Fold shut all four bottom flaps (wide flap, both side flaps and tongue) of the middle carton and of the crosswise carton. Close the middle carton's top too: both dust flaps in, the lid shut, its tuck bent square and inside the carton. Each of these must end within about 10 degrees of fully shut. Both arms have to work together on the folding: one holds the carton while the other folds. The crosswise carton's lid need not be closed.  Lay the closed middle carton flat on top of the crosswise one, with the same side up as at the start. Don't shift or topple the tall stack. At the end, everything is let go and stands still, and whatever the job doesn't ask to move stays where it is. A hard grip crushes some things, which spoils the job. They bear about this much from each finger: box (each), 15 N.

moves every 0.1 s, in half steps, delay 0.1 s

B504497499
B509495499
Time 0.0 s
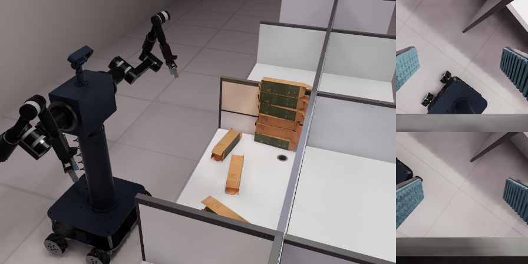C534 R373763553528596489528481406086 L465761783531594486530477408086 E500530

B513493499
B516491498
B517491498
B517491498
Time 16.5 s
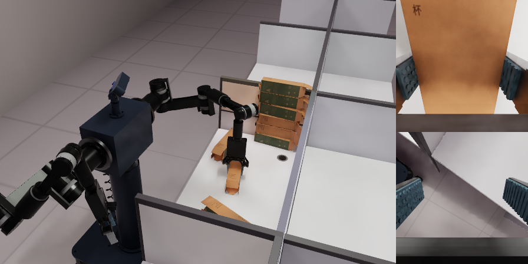C534 R426763475527596488525481405086 L547819625501600500598499481061 E523542

L502500500500500500509
hold
hold
hold
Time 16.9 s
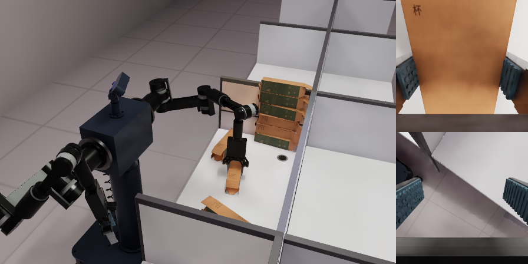C534 R426763475527596488525481405086 L547819625501600500598499481061 E523542

R498490524504492498500 L500492500
R495480548508486494500 L500482500
R491464580514476490500 L500464500
R489452606520468488500 L500450500
R490448614520464486500 L498442498
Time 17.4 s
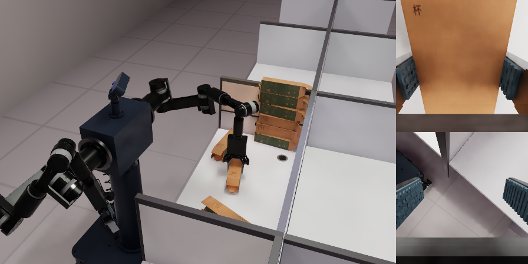C534 R425758488533595500537488408086 L547814625501600500598499480061 E523542

R490450614520464486500 L494440498496500502500
R492450614520466486500 L486440494490502502500
R496450612520466486500 L478442494486502502500
R514456606518468488500 L470442492482504504500
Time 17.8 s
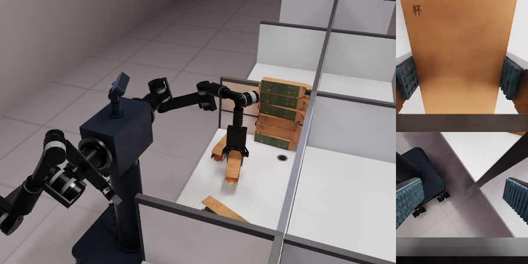C534 R422747513539589524559496419086 L545802624499600495598500479061 E523542

R529462600516472490500 L464440491476504506500
R549470591514476492500 L458442491472504508500
R565474585512478492500 L456442491470506508500
R583480579510482494500 L454444489470506506500
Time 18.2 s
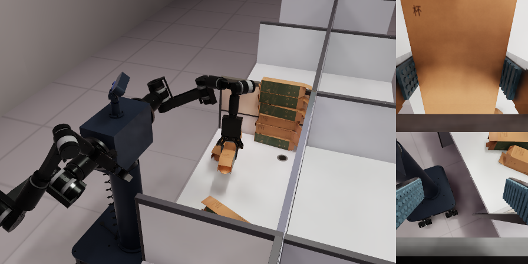C534 R430739533539582541573499432086 L536790622494597478597501475061 E523542

R595484575510484494500 L454446489470504506500
R599486575510484494500 L454448491470504508500
R601484575508484496500 L454450491468506508500
R601486575508484496500 L454454489470506506500
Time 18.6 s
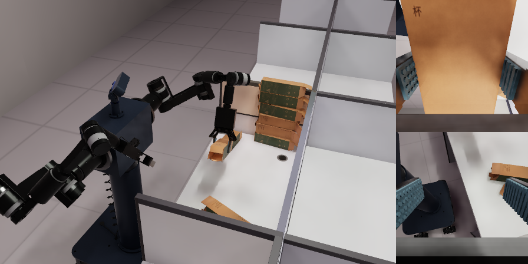C534 R451735549538577552581500441086 L526779619487589457596500471061 E523542

R599488575508484496500 L456456491470504506500
R599486575508484496500 L468468492478502506500
R601486575510484496500 L480478496486502504500
R601486575510484496500 L490488498494502502500
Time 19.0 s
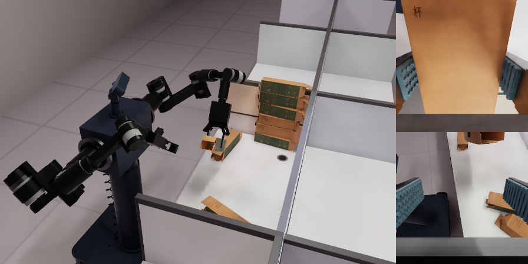C534 R472731565534572561587500452086 L518771618482580442595498468061 E523542

R599488577508484496500
R599488577508484494500
R599486577510484494500
R589492573508488496500
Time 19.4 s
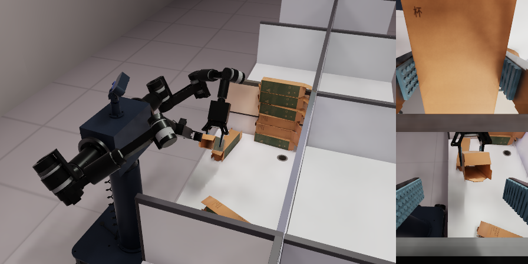C534 R494727580529566569593498462086 L517770618481579441594498467061 E523542

R579500569506488498500
R549516555504492500500
R523532544
R510528528
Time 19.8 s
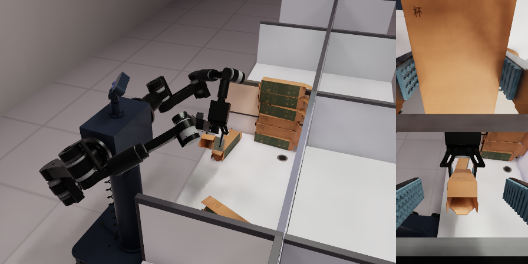C534 R508728592526562574595498468086 L517770618481579441595498467061 E523542

R506522520
R504512510
R502504502
hold
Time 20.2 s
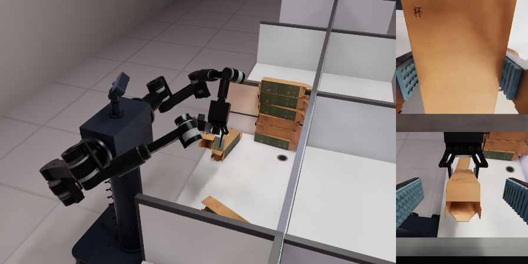C534 R509732596525562574595499469086 L517770618481579441595498467061 E523542

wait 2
R500504502500500498460
R502508506500500498460
R504516510500500500460
R504522514500500500463
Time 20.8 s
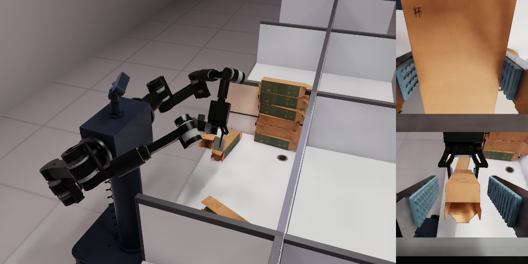C534 R509733597526562574595498468047 L517770618481579441595498467061 E523542

R504522514500500500482
R506522514500500500495
R506522512
R504524512
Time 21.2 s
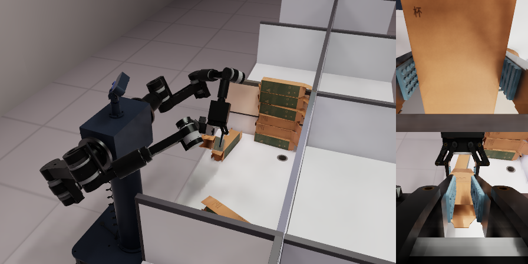C534 R510737599526562574595498468018 L517770618481579441595498467061 E523542

R502528506
R500532498
R502530498
R502528502
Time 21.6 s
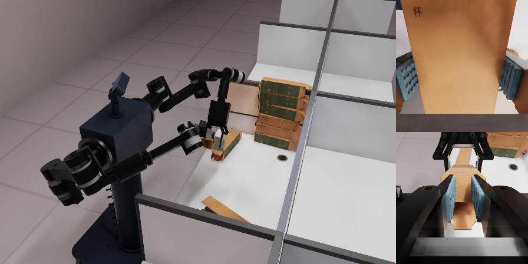C534 R511743601526562574595498468018 L517770618481579441595498467061 E523542

R502526504
R502522506
R504516510
R504514512
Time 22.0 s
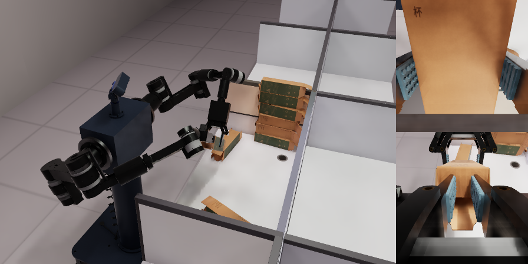C534 R511748602526562574595498468018 L517770618481579441595498467061 E523542

R502510510
R502506508
R500504506
R500504502
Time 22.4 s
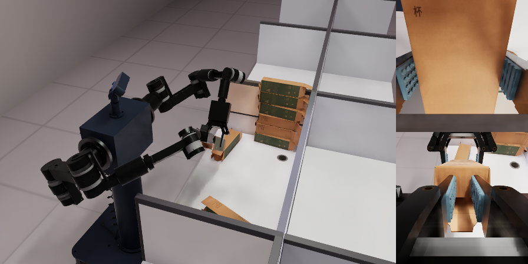C534 R512749603527561574595498468018 L518771619482579442595498468061 E523542

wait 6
R496494494
R494488486
R490476470
R485468458
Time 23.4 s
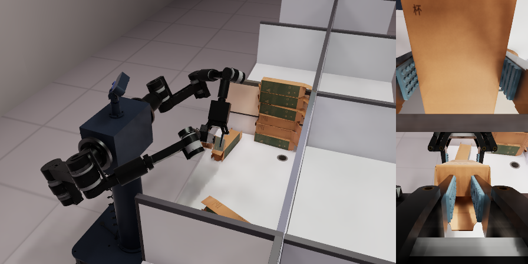C534 R511748601526562574595498468018 L517770618481579441595498468061 E523542

R490472466
R492480476
R496492486500500500540
R498502494500500500540
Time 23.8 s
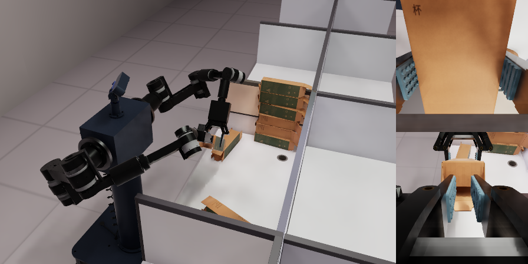C534 R509743595526562574595498468023 L517770618481578441595498468061 E523542

R498508494500500500540
R498512490500500500536
R498514492500500500525
R498516494500500500514
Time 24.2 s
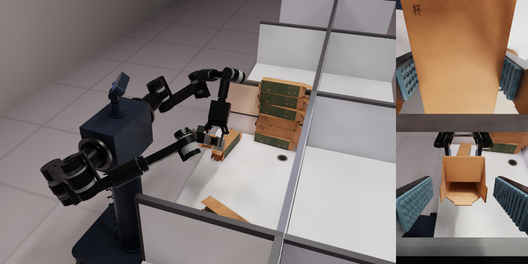C534 R508745593526562574595498468074 L517770618481578441595498468061 E523542

R502518504
R506520514
R508520520
R508522524
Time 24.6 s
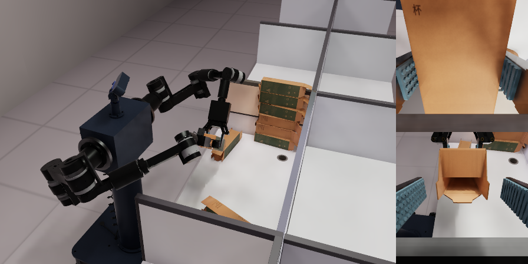C534 R509748595526562574595498468082 L517770618481578441595498468061 E523542

R506518520
R504512514
R502506508
hold
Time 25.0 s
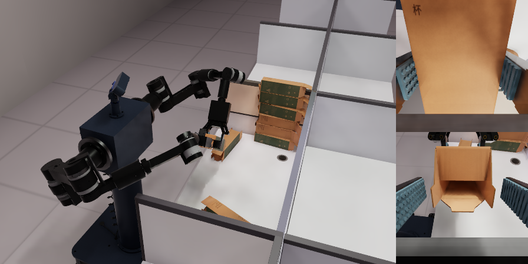C534 R510751598526562574595498468082 L517770618481578441595498468061 E523542

R500500500500500500460
R500500500500500500460
R500500500500500500460
R500500500500500500465
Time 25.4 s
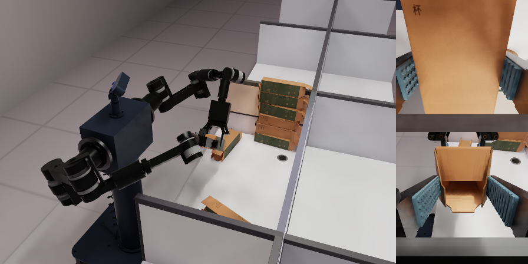C534 R510751598526562574595498468045 L517770618481579441595498468061 E523542

R500500500500500500485
hold
hold
hold
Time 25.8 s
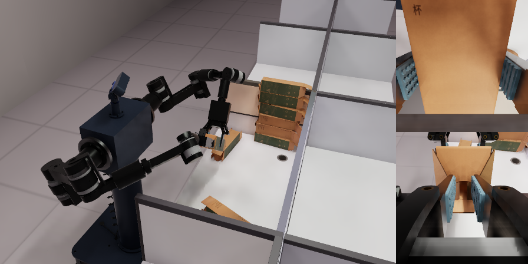C534 R510751598526562574595498468019 L517770618481579441595498468061 E523542

hold
R500502502
R502504502
R502506506
R502508510
R502506508
R502504506
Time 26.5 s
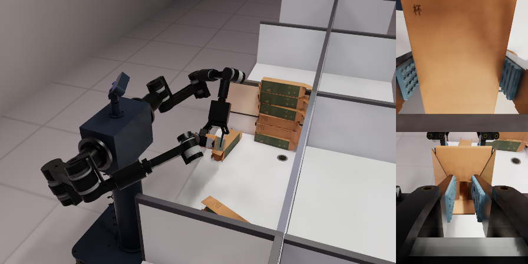C534 R511752599526562574595498468019 L518770618482579441595498468061 E523542

R502504504
hold
R496492492
R492484482
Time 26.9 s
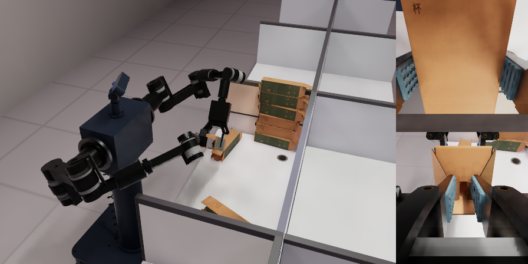C534 R511752599526562574595498468019 L518770619482579442595498468061 E523542

R488474464500500500492
R483464450500500500492
R485468458500500500492
R492476472
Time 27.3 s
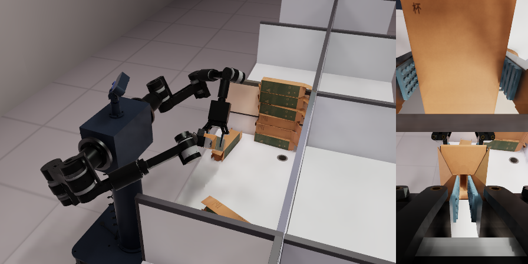C534 R508747593526562574595498468010 L517770618481578441595498468061 E523542

R496488486
R498496496
hold
hold
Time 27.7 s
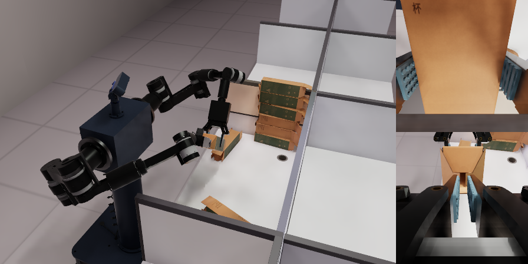C534 R507745590526562574595498468009 L517770618481578441595498468061 E523542

hold
R500510492
R496520486
R492536474
R490548466
R496548478
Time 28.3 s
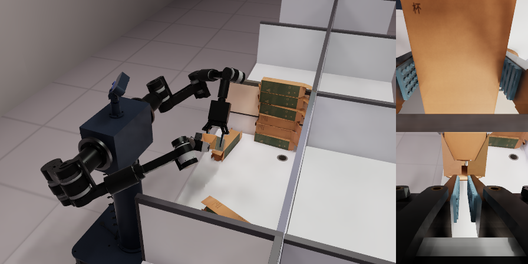C534 R506750586526562574595498469009 L517770618481578441595498468061 E523542

R500542494
R506532516
R510524530
R508502532
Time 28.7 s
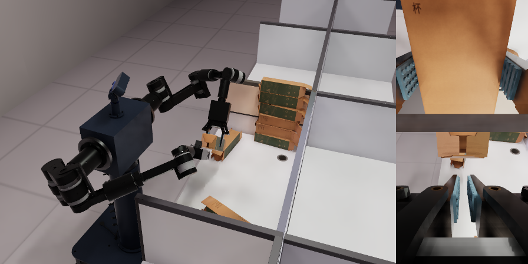C534 R506758586526562574595498468009 L517770618481578441595498468061 E523542

R508482526
R508474524
R506476526
R506480526
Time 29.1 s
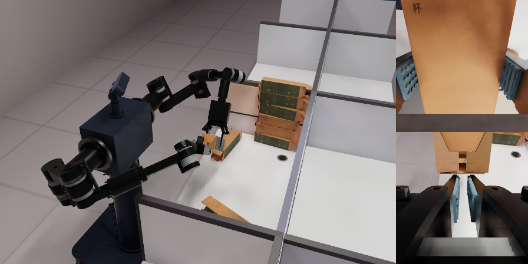C534 R508755592526562574595498468009 L517770618481578441595498467062 E523542

R508486526
R508492524
R506494524
R506502520
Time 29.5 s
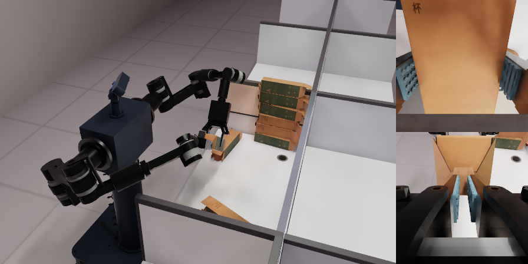C534 R510752597526562574595498469009 L517770618481578441595498467062 E523542

R504508516
R502508512
R502506508
R502504506
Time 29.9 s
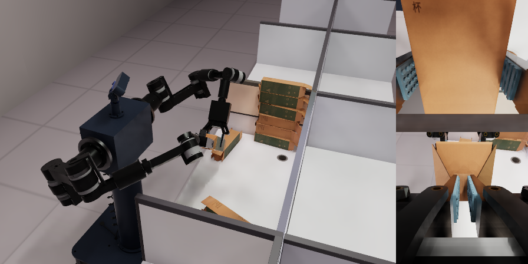C534 R511753599526562574595498468009 L518770618482579442595499468062 E523542

R500502504
R498496496
R496490490
R492480478
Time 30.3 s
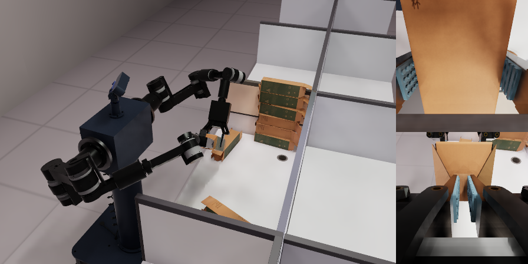C534 R511753599526562574595498468009 L518770618481579441595498468062 E523542

R490474470
R492474476500502500523
R494476484500500500523
R496476486500500500539
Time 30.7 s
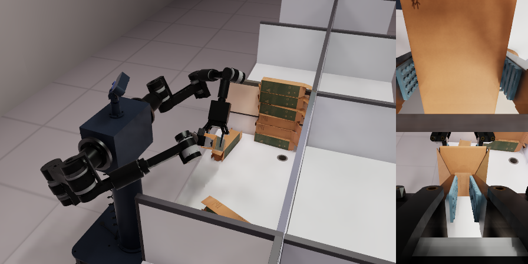C534 R509748594526562574595498468021 L517770618481579441595498468062 E523542

R498476488500500500526
R496478490500500500538
R496480490500500500525
R496484492500500500526
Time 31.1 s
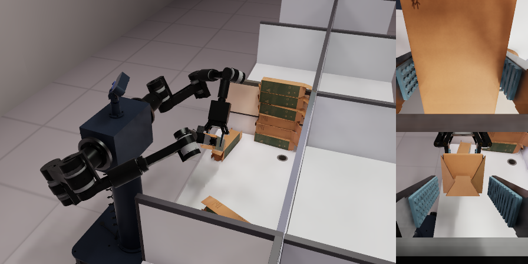C534 R508743592526562574595498468064 L517770618481579441595498468062 E523542

R498488494500500500514
R500494496500500500509
hold
hold
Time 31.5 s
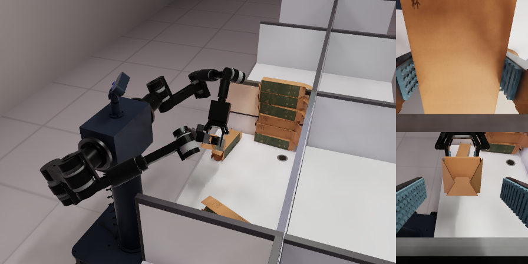C534 R508741591526562574595498468082 L517770618481579441595498468062 E523542

hold
R500508496500508502500 L512514502508498498500
R502514492500516506500 L526526506518496496500
R506526482498528510500 L542542509530494492500
R508534478496538512500 L554556511540492490500
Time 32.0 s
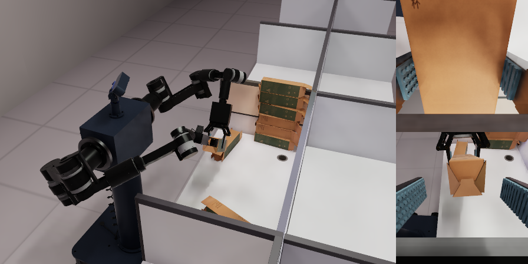C534 R508743590530563572592502460082 L521774619484584448595499470061 E523542

R508534476496540512500 L558564511542492490500
R508534476496538512500 L558566511542494490500
R510534476496538512500 L558572513542492491500
R508534476496540512500 L556578511542492491500
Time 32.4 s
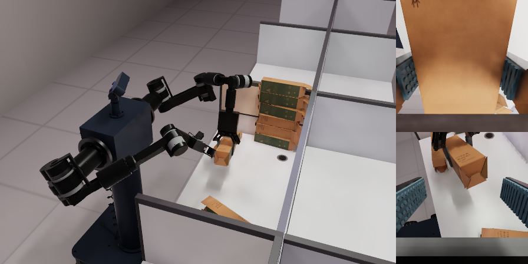C534 R509751585542569559575510434082 L534787622494597475597500476061 E523542

R508534478494538512500 L550580509538494492500
R508534478494538512500 L544580509532496492500
R508534478496538512500 L532578506518498496500
R506536478496538512500 L520574502506500498500
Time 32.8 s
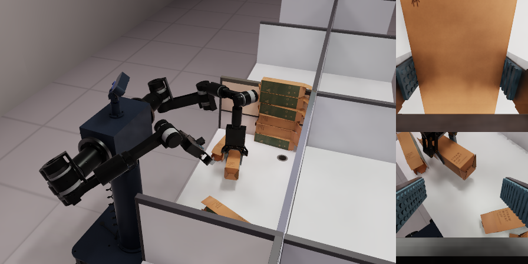C534 R511758580551575543550515414082 L545803624500600500598500480061 E523542

R506536478496538512500 L510564502
R506536478494538514500 L504554504
R506538480494538514500 L500540502
R506538480496538512500 L500530500
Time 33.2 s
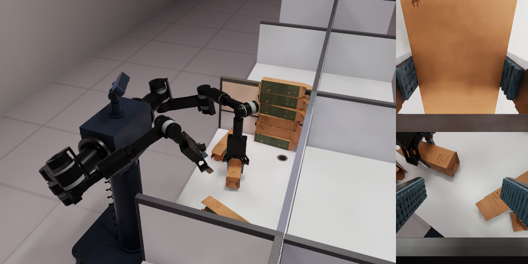C534 R512766575553581525520517404082 L547816624501600501598499480061 E523542

R506540480496538514500 L500518500
R506542480496538514500 L500512500
R504546480496538514500 L500506500
R504548480496538514500
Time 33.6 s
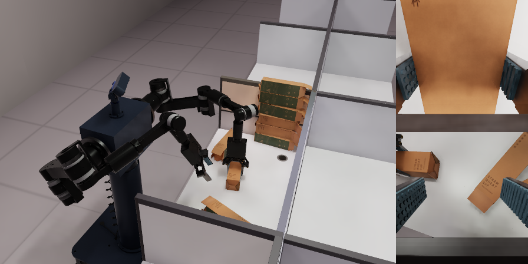C534 R514774570549587508489515402082 L547819624501600501598499480061 E523542

R506548482496538514500
R506548482496538514500
R504550480496538514500
R502550482496538516500
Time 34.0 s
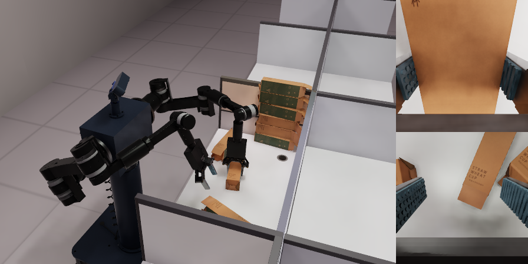C534 R515784565540591492459510409082 L547819624501600501598499480061 E523542

R504550482496540516500
R504550482496540514500
R502540488496530512500
R500528492498520508500
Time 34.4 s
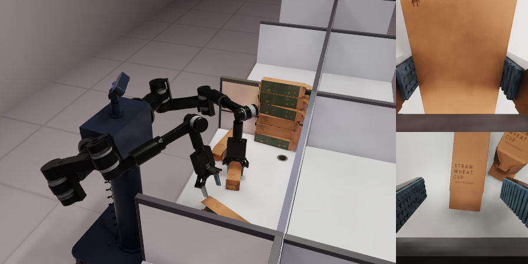C534 R516793561526595480434502425082 L547819624501600501598499480061 E523542

R500514496500510504500
R500506500
hold
hold
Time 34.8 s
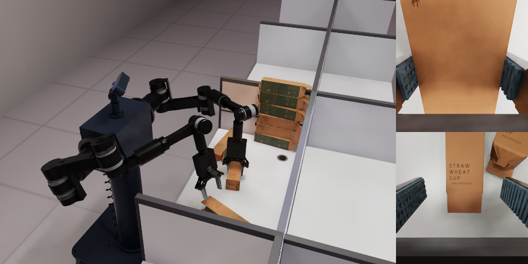C534 R516796560522595479429500429082 L547819624501600501598499480061 E523542

hold
L500500500500500500523
L500500500500500500523
L500500500500500500519
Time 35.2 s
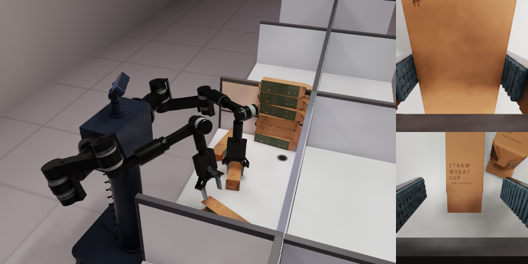C534 R516796560522595479429500429082 L547819624501600501598499480072 E523542

L500500500500500500506
hold
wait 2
R502512496
R506526492
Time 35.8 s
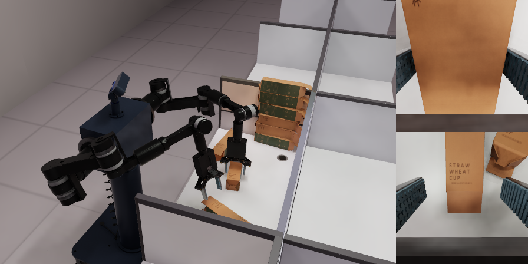C534 R516797560522595478429500429082 L547819624501600501598499480083 E523542

R510546486500500500495 L500488500
R512562480500502500495 L500476500
R510564482500502500495 L500454500
R510558486 L500438500
